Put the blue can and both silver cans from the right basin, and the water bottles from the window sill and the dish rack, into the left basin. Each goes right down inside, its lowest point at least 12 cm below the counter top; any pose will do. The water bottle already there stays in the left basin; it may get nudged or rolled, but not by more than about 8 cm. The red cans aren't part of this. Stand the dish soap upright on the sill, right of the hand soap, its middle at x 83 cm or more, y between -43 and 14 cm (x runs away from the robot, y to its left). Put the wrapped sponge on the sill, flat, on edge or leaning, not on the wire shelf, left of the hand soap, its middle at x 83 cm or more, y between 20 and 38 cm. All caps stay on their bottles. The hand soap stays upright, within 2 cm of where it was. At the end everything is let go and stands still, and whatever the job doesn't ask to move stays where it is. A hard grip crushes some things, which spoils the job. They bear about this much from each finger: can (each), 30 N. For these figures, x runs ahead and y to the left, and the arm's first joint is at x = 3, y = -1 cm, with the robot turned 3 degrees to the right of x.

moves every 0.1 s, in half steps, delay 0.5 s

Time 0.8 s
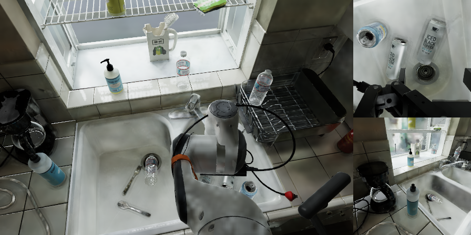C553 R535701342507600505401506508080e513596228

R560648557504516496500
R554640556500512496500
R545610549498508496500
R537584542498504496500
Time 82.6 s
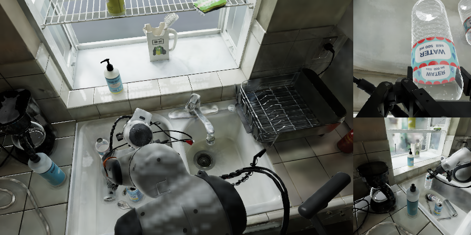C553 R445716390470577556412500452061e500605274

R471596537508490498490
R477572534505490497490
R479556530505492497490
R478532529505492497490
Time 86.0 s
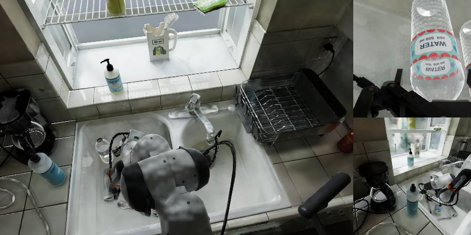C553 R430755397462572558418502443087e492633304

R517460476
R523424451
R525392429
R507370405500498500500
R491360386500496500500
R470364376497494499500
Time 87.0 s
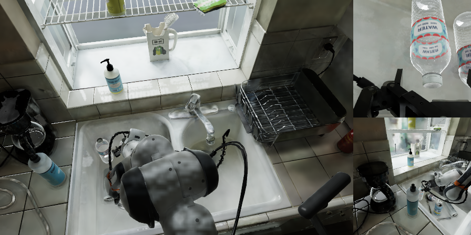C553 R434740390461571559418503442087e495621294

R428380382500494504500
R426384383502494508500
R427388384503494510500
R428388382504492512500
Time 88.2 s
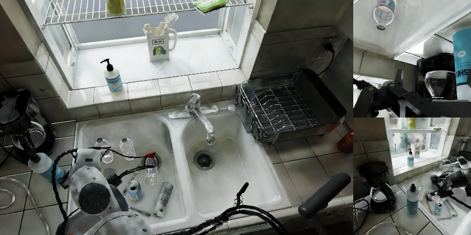C553 R406690339447565555431504428087e504596237

R417532544499498507500
R426524544498498505500
R437508536
R451494527501498506500
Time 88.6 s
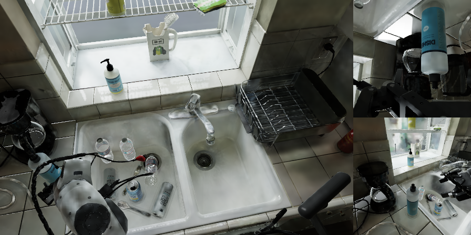C553 R402676324437558552437502422087e516596228

R461484521503500505500
R468480516503500505500
R470480515501500506500
R471486514
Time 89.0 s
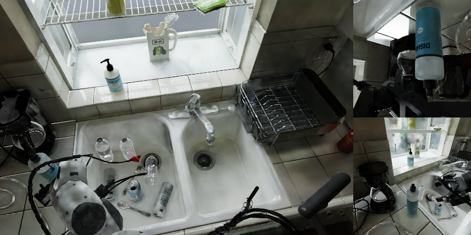C553 R396681326436558550439501421087e510596234

R479494512
R486502507
R495504503
R499502498
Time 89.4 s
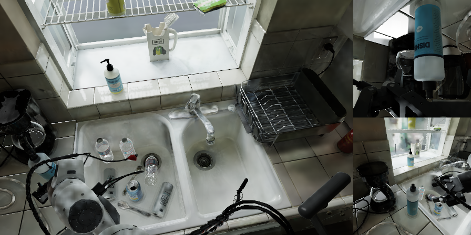C553 R394681327435557550439501421087e508596237

R502500495
R503496492
R503496492
R504496494
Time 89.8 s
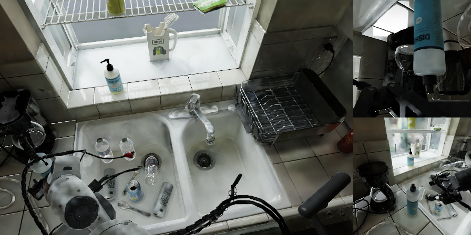C553 R391679329434556551439500421087e506596239

R504496496
R505498497
R505498497
R505498497
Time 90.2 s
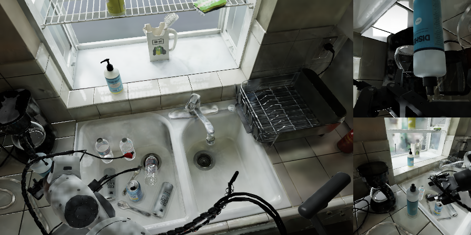C553 R390680329434556550439499421087e505596240

R505498497
R505498497
R505500497
R505502497
R505504497
R505504497
R504502498
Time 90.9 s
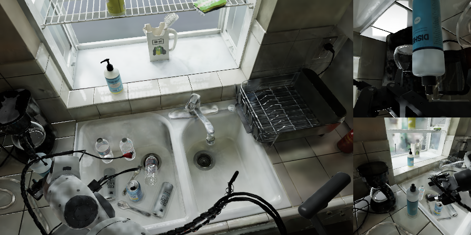C553 R390679329434556550439499421087e505596239

hold
hold
hold
hold
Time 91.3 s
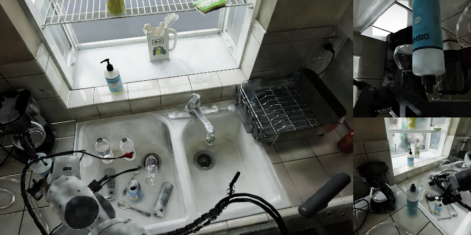C553 R390679329434556550439499421087e506596239

hold
R486512512502498499500
R472524520
R454538534
R437552549502496499500
R423556561
R417560568
R421556566
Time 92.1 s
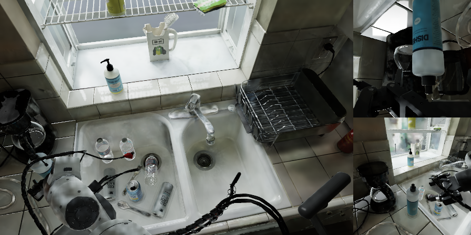C553 R391679328434556550439499421087e505596239

R427550561
R439540553505500502500
R449530545505500502500
R464520536
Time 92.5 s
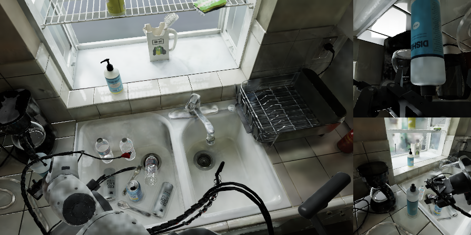C553 R386685331434557549440499420087e500597245

R474514529
R482508522
R486508521
R487508520
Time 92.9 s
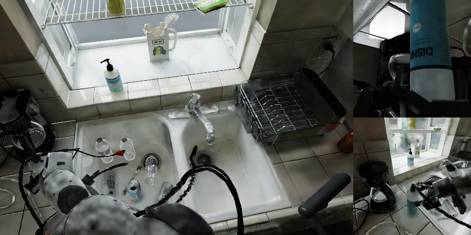C553 R378691336434557548441499420087e491599253

R487508520
R488510517504502500460
R488510512503500501460
R490506507502500499460
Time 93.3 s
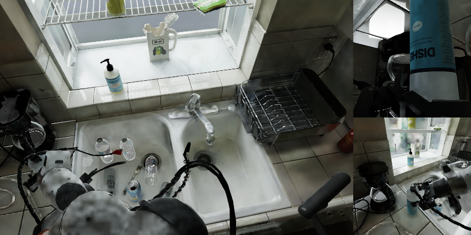C553 R376692338433557548441499419087e488601256

R495502503500500500474
R502500499499500498483
R503500496499500498483
R504500496499500498483
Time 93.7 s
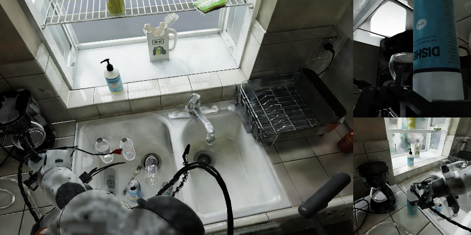C553 R375692340434556550440500420079e487601257

R504500496
R504500496
R504500496
R505500497
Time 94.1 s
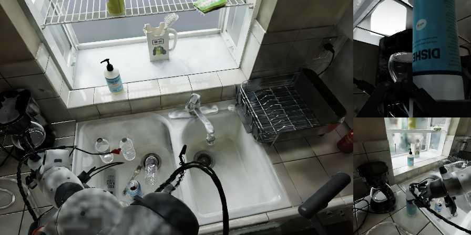C553 R374693341433555550440500420062e485602258

R505478497
R505454497
R506432499
R506410499
R504418500
R502436499
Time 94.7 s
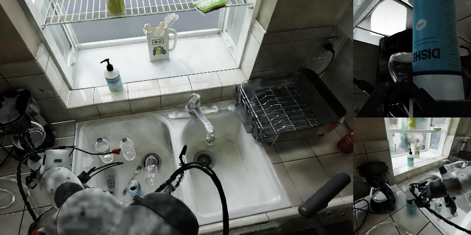C553 R374693341433555550440500420062e486602258

R502458499
R500474500
R498478501
R498478501
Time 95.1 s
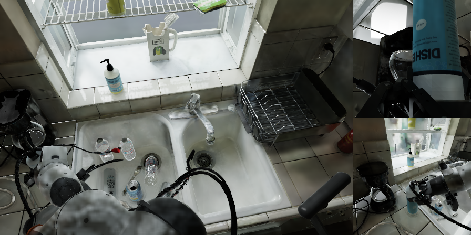C553 R375689341435558549440500420062e488601255

R498478501
R499480503
R501484502
R501490502
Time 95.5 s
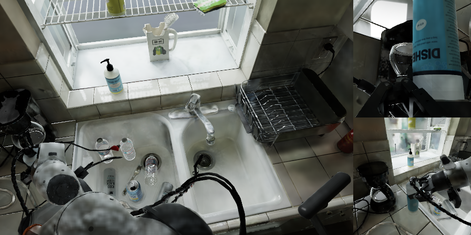C553 R375684341434558549440500420062e491599253

hold
hold
hold
hold
hold
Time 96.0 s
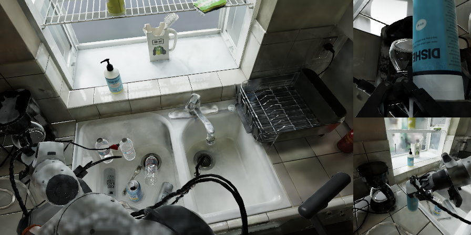C553 R375682341434556549440501420062e492599252

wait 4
R500504500
R500504500
R506482508498502501490
R513460518499504503490
R543440546496510502490
R571424567496518502490
R601430591493522499490
R620440603493526499490
R625452612492526497490
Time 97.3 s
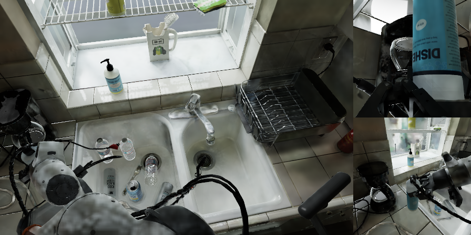C553 R375681341434556550440501420062e492599252

R622462616495526498490
R614466618495524498490
R609466620496522497490
R604464625497520495490
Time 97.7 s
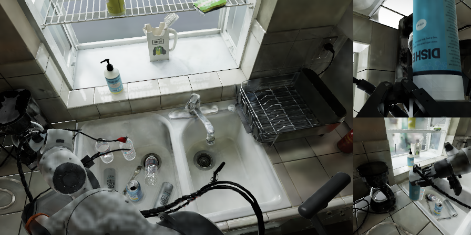C553 R385673351437555555434499425062e497598250

R599462627499520494490
R594462632500518496490
R593464639501518493490
R591468647501518493490
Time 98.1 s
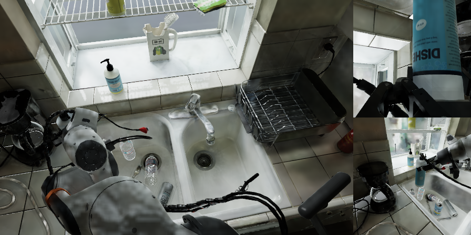C553 R404668369446556563423498436062e502597249

R587470653500518496490
R584470657500518496490
R583468660500516496490
R577468660501516497490
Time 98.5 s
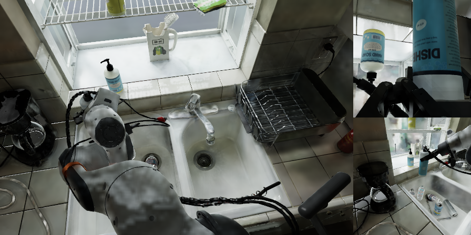C553 R421663386454556569416498445062e503597251

R576466659501514497490
R575470661499514498490
R575474664499514498490
R573496660500514500490
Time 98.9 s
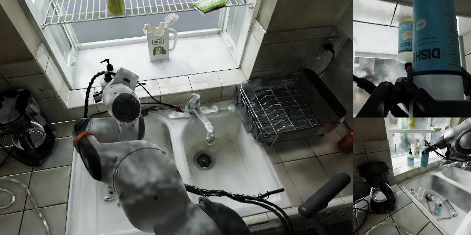C553 R436658405462556574411499455062e501599258

R567516654500512500490
R546554620500508500490
R525582586
R506588553
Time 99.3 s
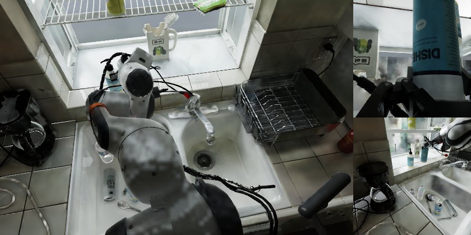C553 R449653425469556577407499463062e497603269

R498578532
R497556521
R499538516
R504518512
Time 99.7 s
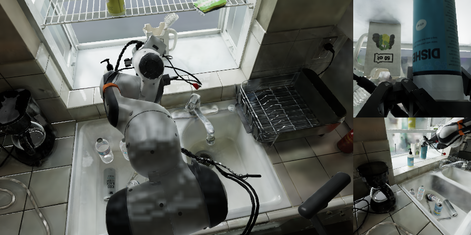C553 R460656443475556579405499470062e495610281

R505506511
R506500508
R506500508
R506500508
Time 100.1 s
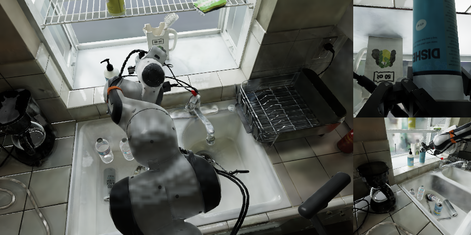C553 R460669447475556579404499471062e494615288

R504500509
R504500509500500500526
R504500507500500500526
R499500507500500500526
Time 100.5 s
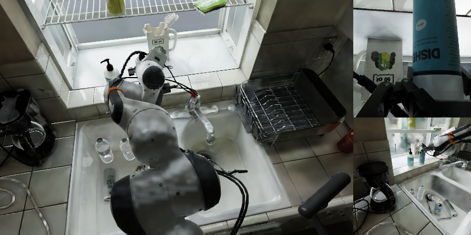C553 R460671447475556579404499471062e494616289

R498504505499500498517
R496512502497500499506
R497516499
R497514499
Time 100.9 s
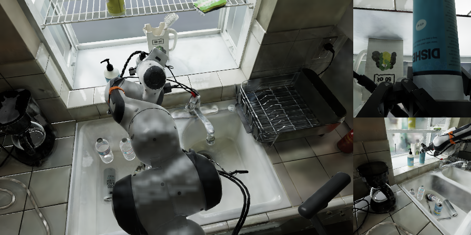C553 R460671448475556579404499470066e494616289

R497508499
hold
hold
R499496498
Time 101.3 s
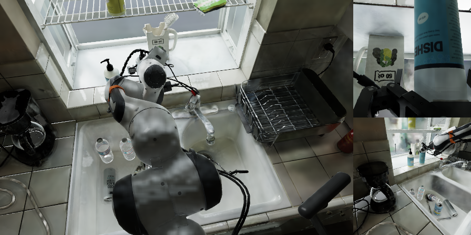C553 R461669448475555580404499470087e494616289

hold
hold
hold
hold
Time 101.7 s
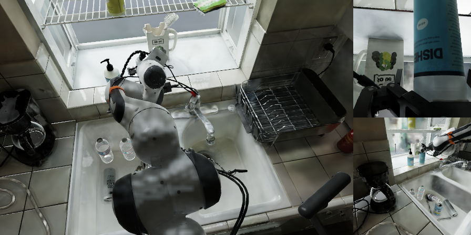C553 R460671449475556579405499470087e494616290

hold
R507486479
R513472458
R526448422
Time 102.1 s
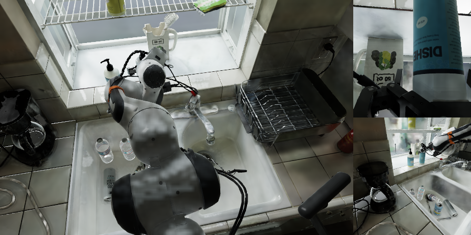C553 R460671449475556579405500470087e494616290

R536428388
R560408383499508516500
R578396388499516530500
R591400422500526545500
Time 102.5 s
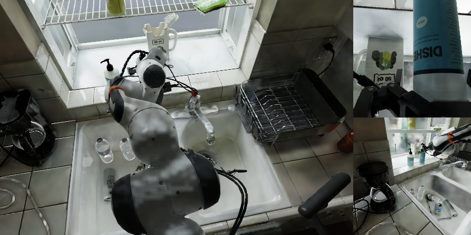C553 R460670449475556579404499471087e494616289

R593412454499530552500
R587430486500532554500
R578442508499532556500
R574444519500532558500
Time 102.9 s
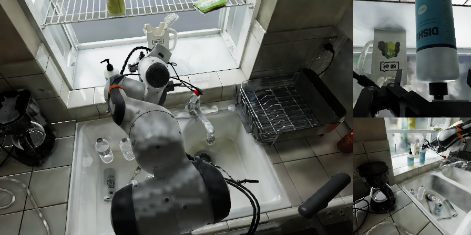C553 R465659440475553581404496473087e497609280

R573438526502534559500
R574432524503534561500
R577432520504534563500
R580434509507532564500
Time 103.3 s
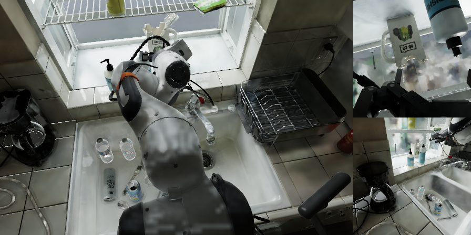C553 R479644435475546585405472488087e503603271

R583436501507532564500
R587436486506532562500
R590434473506534562500
R587436459508532561500
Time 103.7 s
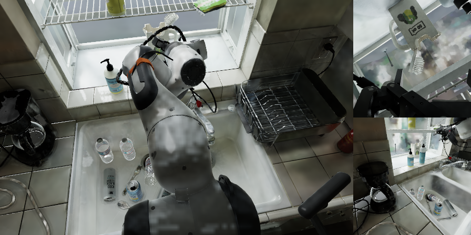C553 R491635438478539589417445504087e505603270

R587438450508532561500
R588444456510532560500
R590450466510532560500
R584464507512530556500
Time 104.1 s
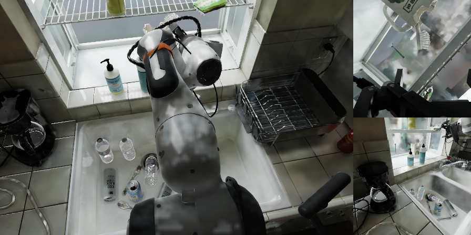C553 R504625439482530594440421514087e507602270

R578476549514528551500
R558494590515522535500
R543512619514516520500
R528526615511512508500
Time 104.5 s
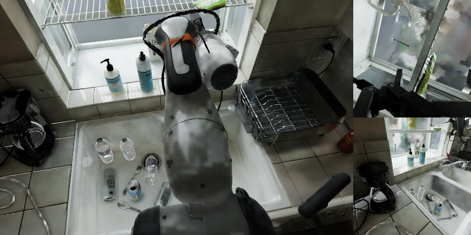C553 R517615434488521597470406517087e509601266

R521528597507510501500
R518520563505508497500
R516508532504508498500
R517500512503506496500
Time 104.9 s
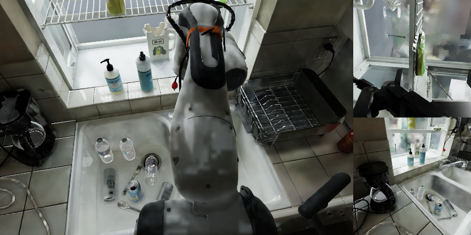C553 R525609438494512599497401512087e510602270

R516498501501506497500
R516502496501506497500
R516508496499506498500
R513510498499506498500
